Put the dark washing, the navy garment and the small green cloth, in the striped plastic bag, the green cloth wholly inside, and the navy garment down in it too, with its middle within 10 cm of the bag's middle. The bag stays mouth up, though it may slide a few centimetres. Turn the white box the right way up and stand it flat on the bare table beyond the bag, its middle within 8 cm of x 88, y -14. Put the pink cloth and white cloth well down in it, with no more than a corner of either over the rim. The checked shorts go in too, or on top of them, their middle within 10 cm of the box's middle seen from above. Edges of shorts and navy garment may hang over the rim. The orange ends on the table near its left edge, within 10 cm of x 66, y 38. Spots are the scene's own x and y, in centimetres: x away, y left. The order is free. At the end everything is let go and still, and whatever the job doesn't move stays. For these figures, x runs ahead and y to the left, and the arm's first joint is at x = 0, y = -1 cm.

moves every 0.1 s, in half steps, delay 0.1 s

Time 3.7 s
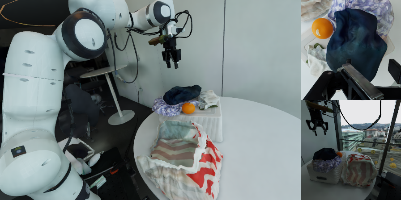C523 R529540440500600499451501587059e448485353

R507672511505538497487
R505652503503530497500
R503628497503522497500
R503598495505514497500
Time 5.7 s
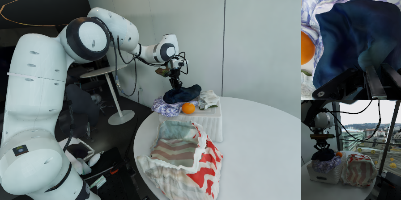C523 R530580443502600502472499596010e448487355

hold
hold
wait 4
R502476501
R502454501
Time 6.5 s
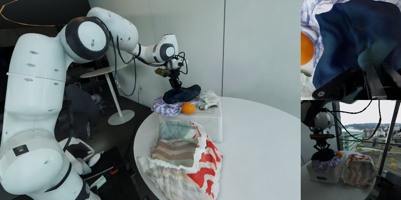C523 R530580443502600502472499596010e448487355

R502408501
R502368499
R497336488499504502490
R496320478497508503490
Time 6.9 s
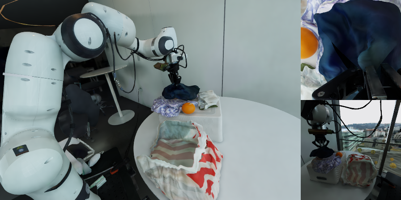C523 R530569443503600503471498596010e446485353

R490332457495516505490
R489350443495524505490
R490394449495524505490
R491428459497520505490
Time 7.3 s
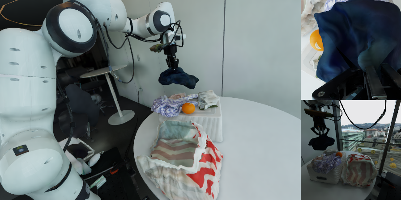C523 R528544437502600501477499597010e443481349

R494464477497514505490
R497486490497510503490
R501496496497508503490
R502498499499506502490
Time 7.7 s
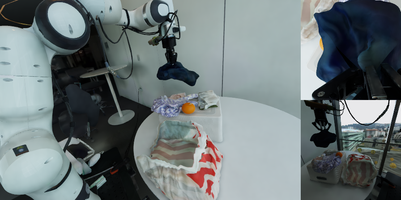C523 R527537433501600500482500598010e442479347

R504498499
R504496499
R504496501
R505496503
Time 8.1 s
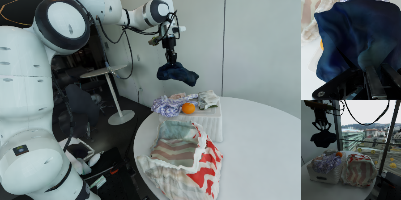C523 R527537432500600500484500599010e442479347

R505498505
R505500505
R505502503
R504502501
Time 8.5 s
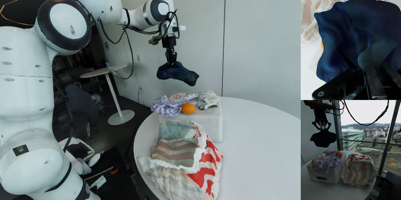C523 R527537433500600500485500599010e442479348

hold
hold
hold
hold
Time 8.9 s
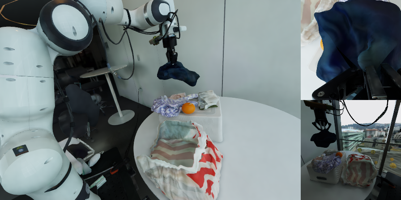C523 R528537433500600500485500599010e443479348

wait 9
R488500478500506500490
R478500456499512498490
R456500413501524496490
R437498374504536493490
R420498341506544490490
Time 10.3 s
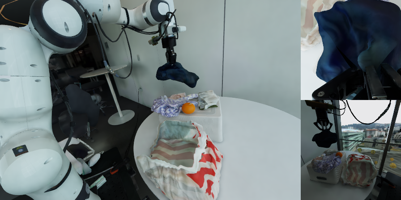C523 R525537428499600499491500600010e439476343

R408500320505548488490
R400504307505550486490
R400510307505550486490
R401524309504550484490
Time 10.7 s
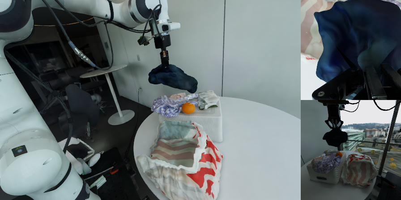C523 R514535406501600501514499599010e424466325

R404536315504550484490
R415572332504546484490
R426602350506542484490
R449636389504530484490
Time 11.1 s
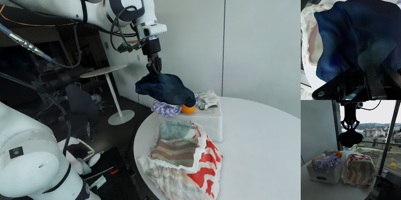C523 R501539381504600501537498593010e405464306

R467654422503520487490
R484664455503512489490
R497664474502506491490
R506662484500504492490
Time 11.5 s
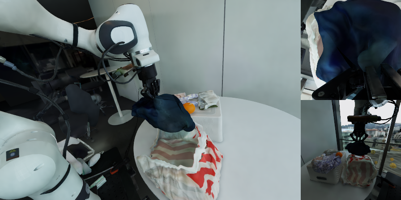C523 R495561370506600502547495588010e397466299

R513660488500502492490
R519660493498502494491
R521658494
R523638494
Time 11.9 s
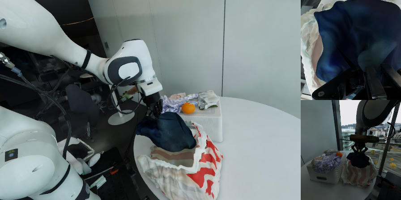C523 R495584369508600503548494588010e403464304

R526618495
R528598497
R528586497500500494490
R528582497500498494490
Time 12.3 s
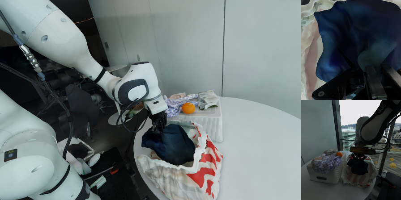C523 R497601368507600502549495587010e416464314

R526582497500498494490
R524574496
R522566496
R518544497
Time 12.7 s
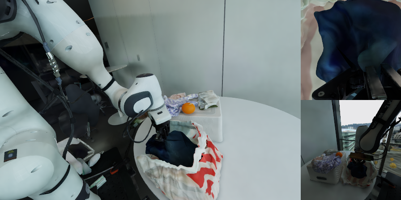C523 R499612368508600502549494587010e425465321

R518524499
R517510502501496496540
R515500502501496496540
R513498501501496496540
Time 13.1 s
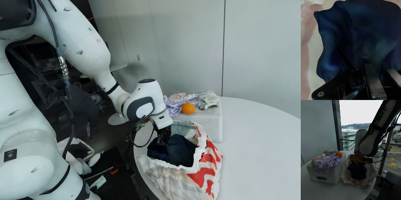C523 R499617368508600502549494587016e429467325

R510500499501496496540
R508502498499496498540
R503504497499498498540
R501504498499498498538
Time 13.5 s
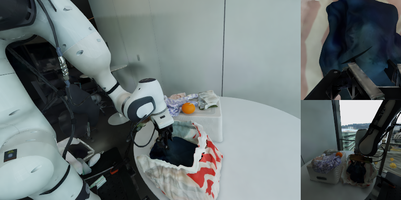C523 R501616368509600502549493587055e429467325

R498504501499498498528
R496504501500500500518
R494502502500500500508
R494500502
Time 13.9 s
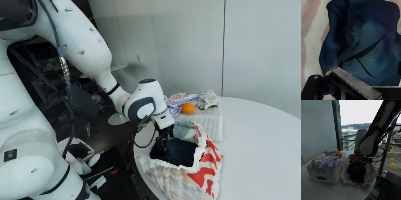C523 R502617368510599502547493588088e430467325

R496500501
R496500501
hold
hold
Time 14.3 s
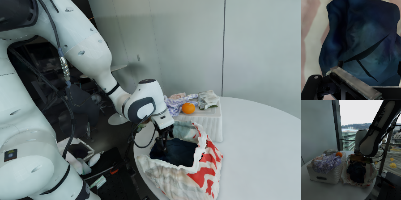C523 R501617368510599502547493588088e430467325

hold
hold
hold
hold
hold
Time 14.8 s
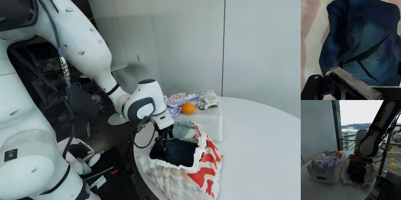C523 R501617368510599502548493588088e429467325

hold
R500476500
R500454500
R498408499
R495368495
R491330490
R490310484
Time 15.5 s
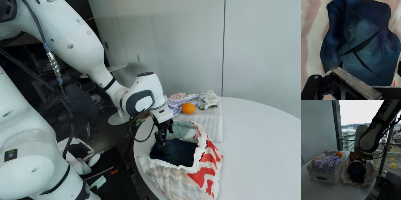C523 R502607368511599503548493588088e422465319

R492302486498494501500
R497304488498488501500
R521318507498472499500
R542330526498458499500
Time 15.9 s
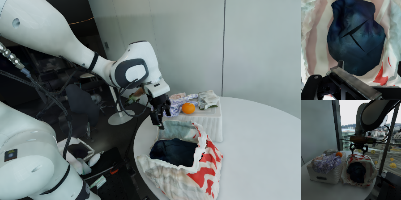C523 R503580367512599503546492588088e406464306

R573362555496440499500
R595388576494428500500
R617422597494418500500
R632450612494414500500
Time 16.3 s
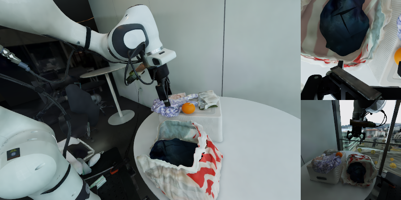C523 R512557373517598506520490598088e405464304

R641470622492410500500
R644478627492408500500
R645478631492408500500
R646476633494406500500
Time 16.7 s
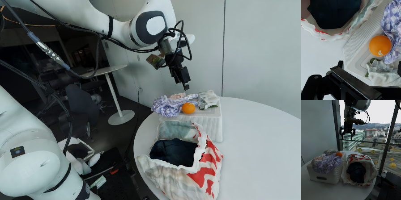C523 R531550388518598510477494597088e420465316

R648472632494406500500
R648472634496406499500
R642476625496410499500
R636480619498414499500
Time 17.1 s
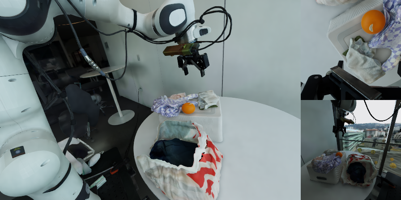C523 R551545404516598514437499578088e437471332

R608488599500432500500
R582494581501448502500
R551498557503466505500
R527498540504478507500
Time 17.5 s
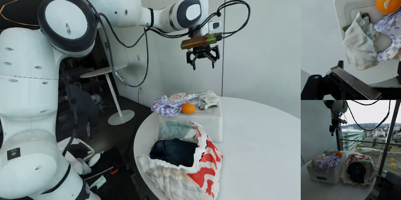C523 R566543415515598515417504556088e451482344

R512498528506484507500
R503498520506488509500
R498500517508490508500
R496502516508490508500
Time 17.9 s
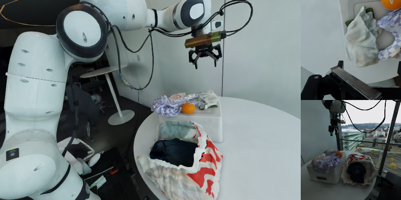C523 R568543417514598515415504552088e456487346

R499502513506492507500
R500500508503496503500
R500500506
R499500504
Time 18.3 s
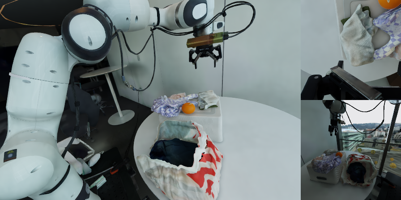C523 R568543419511598518413500549088e458489346

hold
hold
hold
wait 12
R501518504500500500460
